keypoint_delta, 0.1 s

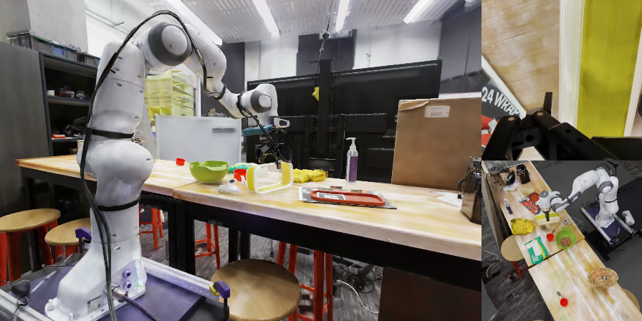R 128 162 985, 7 100 -7, -67 10 73, 85. Camera 239, 0 13 99, 100 -1 0

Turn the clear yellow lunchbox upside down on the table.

R500499499472504530527496470
